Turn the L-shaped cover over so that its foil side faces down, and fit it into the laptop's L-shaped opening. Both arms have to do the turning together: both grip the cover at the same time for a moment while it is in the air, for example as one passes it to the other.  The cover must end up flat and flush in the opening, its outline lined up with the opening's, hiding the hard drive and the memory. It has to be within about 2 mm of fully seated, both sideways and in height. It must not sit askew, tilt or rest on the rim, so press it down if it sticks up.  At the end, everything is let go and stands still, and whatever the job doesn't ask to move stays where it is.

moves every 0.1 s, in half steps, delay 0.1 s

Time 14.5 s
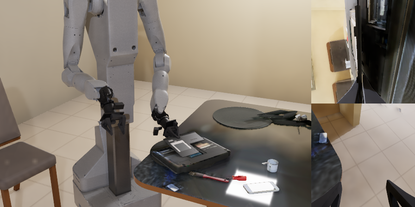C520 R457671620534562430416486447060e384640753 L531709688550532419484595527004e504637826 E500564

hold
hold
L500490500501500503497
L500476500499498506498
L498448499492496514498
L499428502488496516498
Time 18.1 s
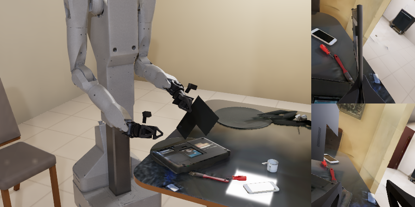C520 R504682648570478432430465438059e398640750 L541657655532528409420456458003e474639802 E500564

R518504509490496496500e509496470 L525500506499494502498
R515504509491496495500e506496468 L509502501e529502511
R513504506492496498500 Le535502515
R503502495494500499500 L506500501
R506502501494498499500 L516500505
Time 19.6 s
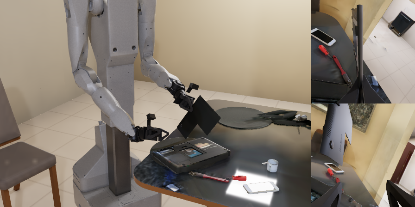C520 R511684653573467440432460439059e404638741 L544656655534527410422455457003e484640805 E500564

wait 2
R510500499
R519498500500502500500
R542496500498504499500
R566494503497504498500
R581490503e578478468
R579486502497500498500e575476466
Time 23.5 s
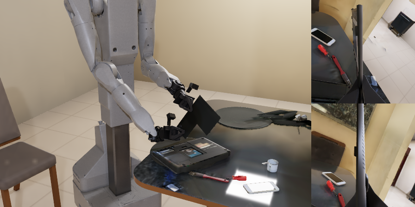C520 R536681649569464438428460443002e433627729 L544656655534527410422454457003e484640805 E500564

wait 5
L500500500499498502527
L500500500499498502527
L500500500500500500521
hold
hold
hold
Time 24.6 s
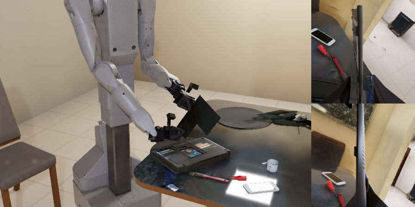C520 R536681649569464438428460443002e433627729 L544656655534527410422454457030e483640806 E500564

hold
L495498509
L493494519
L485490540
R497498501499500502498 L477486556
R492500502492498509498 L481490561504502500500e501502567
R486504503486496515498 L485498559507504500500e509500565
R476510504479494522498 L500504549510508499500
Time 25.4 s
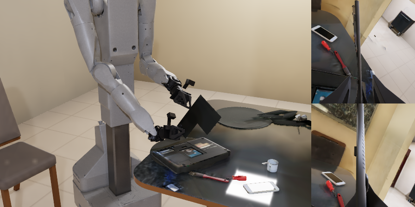C520 R535680649571464439430456444002e430628729 L540654665533529410422454457030e481640815 E500564

R472510504475494525498 L502504539513512498500
R469506504474494526498 L505508534513512498500
R469508504473494528498 L508506533513512498500
R469506504474494526498 L508510533513512498500
R469506504474494526498 L505512534513512498500
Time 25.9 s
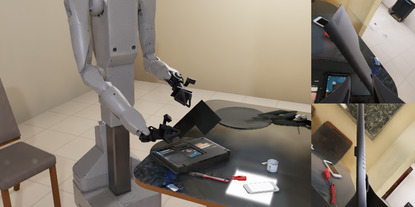C520 R530682651582470451446430453002e415632726 L540656674525539411418460460030e487640824 E500564

R471504505474494526498 L506510532513512498500
R472506507474492526498 L506508532514512500500
R471506505474492526498 L506508532513514498500
R472504504473494528498e443502493 L506508532513514498500
R470504503472494527498e445500494 L508510533514512500500
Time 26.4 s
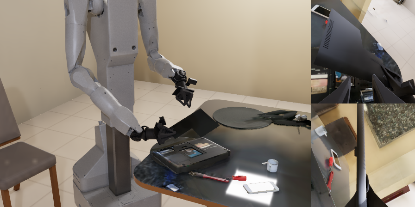C520 R524685653591482462470410469002e400634723 L541659682515549414413465465030e495638830 E500564

R471506505475494525498 L506508532513512498500
R473506509474492526498 L505514526513512498500
R472502504473494525498 L506524525513512498500
R471502501473494525498 L504542512513512498500
R472502504474494526498 L503560502513510498500e549488500
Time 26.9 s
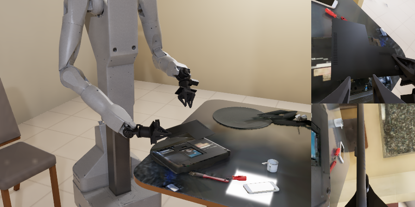C520 R518687655595497470494401491002e387633720 L542663688507558419410469470030e503636835 E500564

R475502506475494525498 L504574493513510498500e550490488
R475502506476494523498 L512572488510508499500
R482500503483496516498 L515552491507504500500
R486500500485496512498 L512550488507504497500
R486508500484496514498 L506560487508508498500
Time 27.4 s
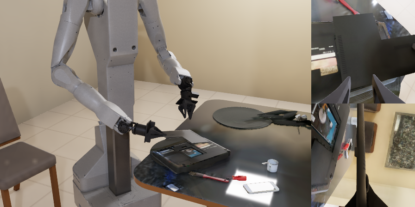C520 R513689656596511474515402510002e377630715 L542680687502565424408472474030e511635832 E500564

R490508505488496512498 L504556490507506500500
R494510501495496504498 L510546492506504499500
R498514496 L505540491506506499500e525494482
R500516493 L511538493506504499500e526494481
R501514498 L512524496
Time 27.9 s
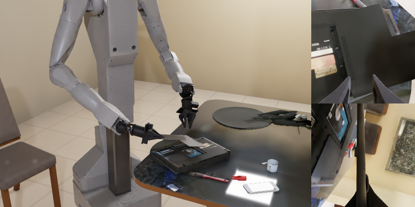C520 R510693656595516474521404516002e375629714 L542692685498569428406474477030e515634827 E500564

R506514506499498497498 L507518497503502499500
R508514503500496496498 L504514498
R507514500 L504508498
R506512499502500497498 L503508499
R506510499 L501510498
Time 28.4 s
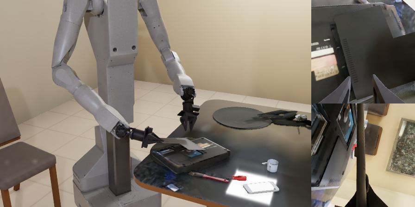C520 R510698656596515475519403516002e379630715 L543696684497570429406474478030e517634825 E500564

R506512501502498497498 L501508498
R506510499
R504506498
R506500499 Le512496500
R503496502 Le512496500
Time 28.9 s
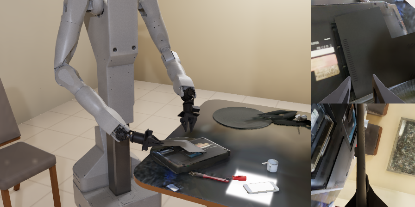C520 R510701656596514476518403515002e382631715 L543697684497570429406474478030e517634825 E500564

R503496502
R503496502 L505500503
hold
R502496501
R503498499
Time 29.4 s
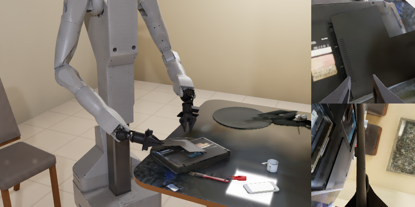C520 R510701656596514476518403515002e382631715 L542697684497571429406474479030e518634825 E500564

hold
hold
hold
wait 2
R499504502 L498498499502500501492
R498504503499500497498 L500498500502500501492
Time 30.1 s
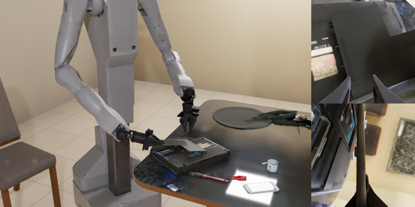C520 R511700656596513476517403515002e382631715 L543697684497571429406474478028e518634825 E500564

R499510506 L499498497500502500485
R497516508499498497498 L499498497500502500487
R497518508 L503498499501500498490
R500516504498498499498 L500500500500500500494
R503508499
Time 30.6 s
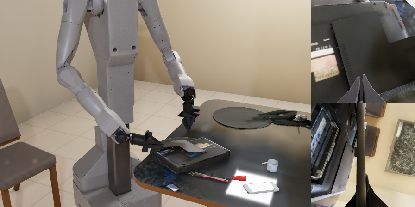C520 R510703657597511477515402516002e384631716 L543697683497571429406474478002e519633825 E500564

R503508499
R503510499
R502512501
R502510501
R500508500
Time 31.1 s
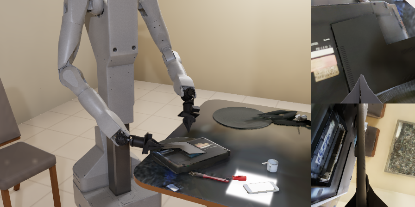C520 R510706657597510478514402517002e387631716 L543697683497571429406474478000e519633825 E500564

R500508500
R500506500 Le511496502
Le511496502
L503500502
L504500500
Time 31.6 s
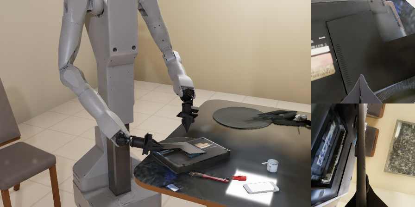C520 R510706657597509478513402517002e388631716 L541697684496571430406474479000e519633825 E500564

hold
hold
hold
hold
hold
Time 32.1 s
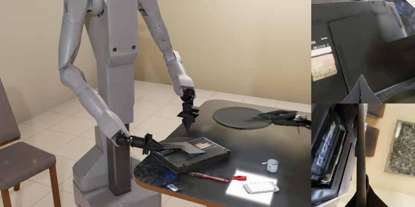C520 R510706657597509478513402517002e388631716 L542697684496571429406474479000e520633825 E500564

hold
hold
R499504502497500505534
R500504500494500510534
R501496498486502515524
R502496497481502523505
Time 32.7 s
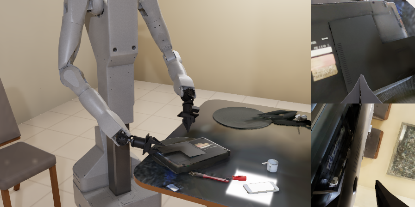C520 R511708658596516478520404519033e387631716 L542697684496571429406474479000e520633825 E500564

R499498497479502527500
R499498497479502527500
R500496496479502527500
R503494495479502527500
R501494491483502524500
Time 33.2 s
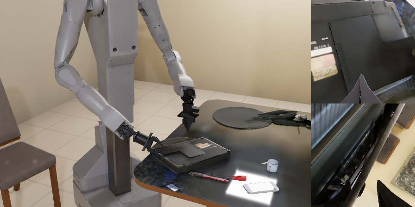C520 R511711659589536472545418535035e382630713 L543697684496571429406474479000e520633825 E500564

R496494491486502519500
R490492486491500511500
R483494482495500504500
R478494479
R477494481
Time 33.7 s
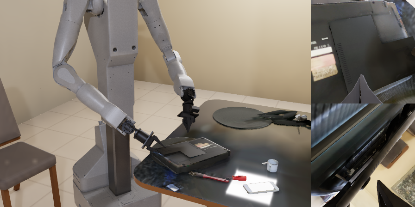C520 R509712658583545468555428542035e379628710 L543697684496571429406474479000e520633825 E500564

R467482489
R456472492
R438458494
R423456499
R420452504
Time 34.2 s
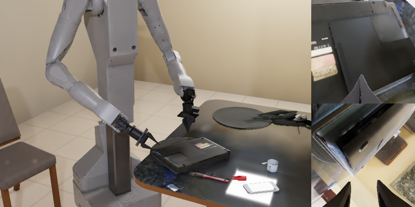C520 R501705656584544467555428543035e369625708 L543697684496571429406474479000e520633825 E500564

R423452502
R443460500
R458470500
R479484499
R494488501
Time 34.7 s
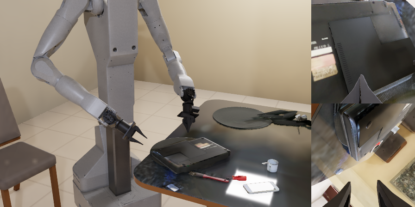C520 R486697656583545467556429543035e352619707 L543697684496571429406474479000e520633825 E500564

R503492499
R503492499
R501492498
R502492497
R501494498
R501496498
hold
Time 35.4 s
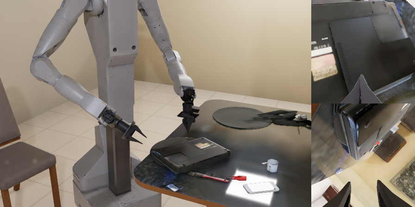C520 R486697657583545467555428543035e352619707 L543697684496571429406474479000e520633824 E500564

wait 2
L496504491502500497500
L493508481501500494500
L484514457501500487500
L473522441503502483500
L464522429503502483500
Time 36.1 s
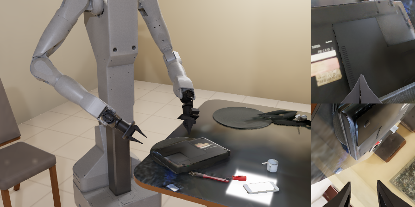C520 R486696657583545467555428543035e352619707 L543701680503573431404482477000e519633820 E500564

L469518424502502482500
L482510449500502488500
L485510456500500488500
L481518455501500487500
L487520468504500490500
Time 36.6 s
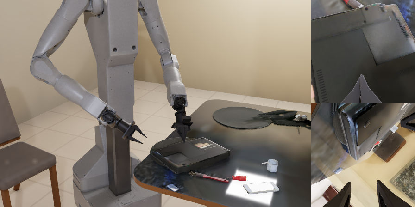C520 R486696657583545467555428543035e352619707 L537706667512573433403495478000e515635807 E500564

L482514475500502496500
L488518485500502493500
L494524501
L494520510
L494514510
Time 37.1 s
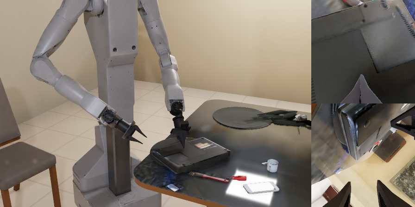C520 R486696657583545467555428543035e352619707 L536710663516573433402501478000e513635801 E500564

L494514513
L495514511
L495512509
L495512509
L494514510
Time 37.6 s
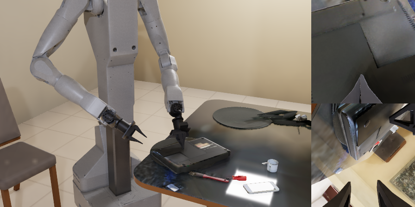C520 R486696657583545467555428543035e352619707 L535712665516572433402501478000e512635802 E500564

L493514512
L493514512
L493514512
L493514512
L492512509
L492512509
L494512510
L494512510
L495510509
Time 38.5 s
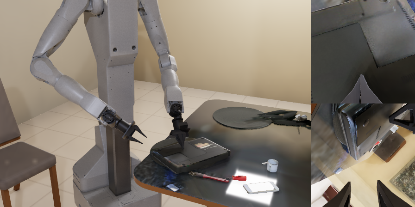C520 R486696657583545467555428543035e352619707 L535713665516571432402501478000e512635803 E500564

L496510507
L496508507
L496508507
L496508507
L496508507
L497506505
hold
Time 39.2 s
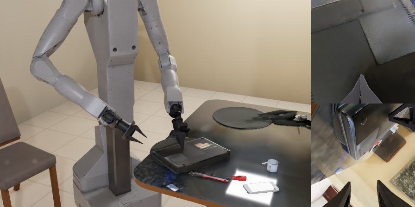C520 R486696657583545467555428543035e352619707 L535714666516572433402502479000e512635803 E500564

hold
L498504503
L500506504
L500506504
L498506503
L498504503
L498504503
L498506503
L498504503
L498504503
L498506503
L498506503
L498504503
L498504503
L498506503
L498506503
L499506506
L500506512
L498506511
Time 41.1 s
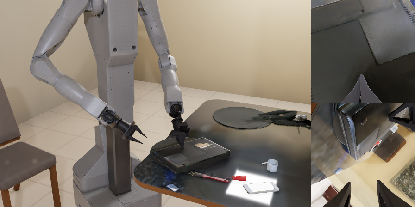C520 R486696657583545467555428543035e352619707 L535714666516572432402502478000e511635803 E500564

L498506511
L498506511
L499506509
L499506509
L499506509
L499506509
L499506509
L499506509
L499506509
L499506509
L499506509
L499506509
L499506513
L501506517
L501506517
L502506513
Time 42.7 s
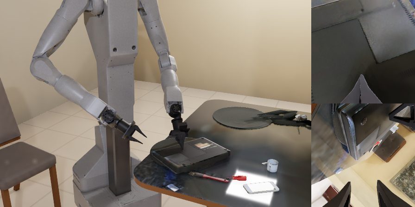C520 R486696657583545467555428543035e352619707 L535714666516571432402501479000e511636804 E500564

L503506511
L503506511
L503506511
L504506509
L503506511
L504506509
L504506509
L503506511
L503506511
L504506509
L504506509
L503506514
L503506518
L504506517
L503506514
L505506510
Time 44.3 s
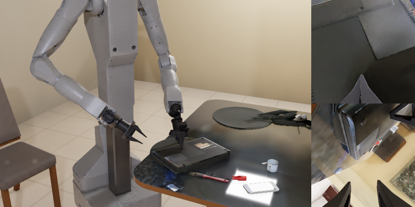C520 R486696657583545467555428543035e352619707 L534714667516571432402501479000e511636805 E500564

L505506510
L505506510
L505506510
L504506512
L505506510
L505506510
L505506510
L505506510
L505506510
L505506510
L505500510502498501540
L505494510503498502540
L516480517503498499530
L531464519501496498510
L542446528496496507500
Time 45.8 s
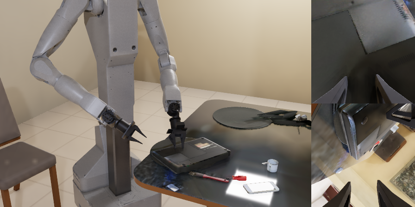C520 R485696656583545467555428542035e351619708 L531714671511575434402498481039e512636809 E500564

L546428528493496512500
L553412528487496513500
L551402524483496516500
L546406524485498517500
L544414524486498515500
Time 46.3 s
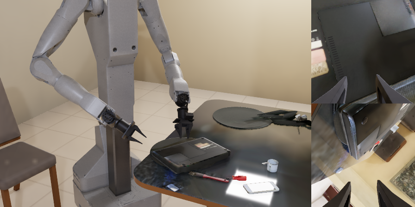C520 R485696656583545467555428542035e351619708 L539704684502576434404483478039e517634822 E500564

L535428512488498509500
L526440500488498504500
L519450484488498500500
L511456474488500497500
L506460471489500495500
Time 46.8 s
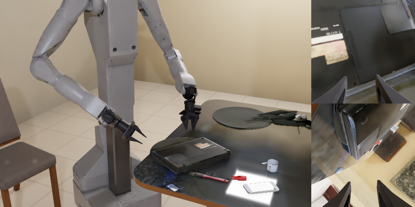C520 R485696656583545467555428542035e351619708 L545698691497575433406475476039e521632830 E500564

L511460471490500496500
L512458470489498495500
L513458471489498495500
L508468479492500498500
L506482487
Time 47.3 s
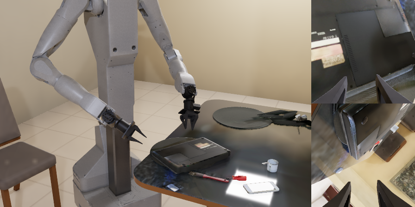C520 R485696656583545467555428542035e351619708 L544695690496573431406474478039e521632830 E500564

L505490491
L502494497
hold
hold
hold
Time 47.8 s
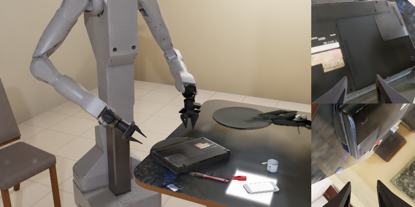C520 R485696656583545467555428542035e351619708 L545694688497572430406475478039e522632829 E500564

hold
hold
hold
hold
hold
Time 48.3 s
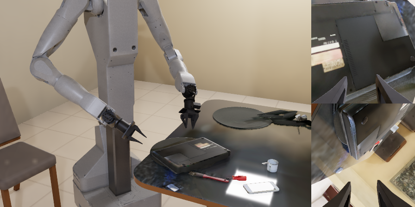C520 R485696656583545467555428542035e351619708 L545694688497572430406475478039e522632829 E500564

hold
hold
hold
hold
hold
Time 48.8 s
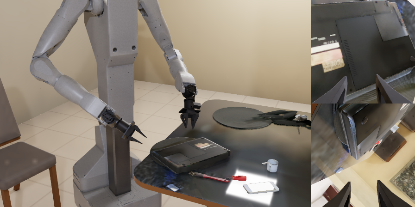C520 R485696656583545467555428542035e351619708 L545694688497572430406475478039e522632829 E500564

done
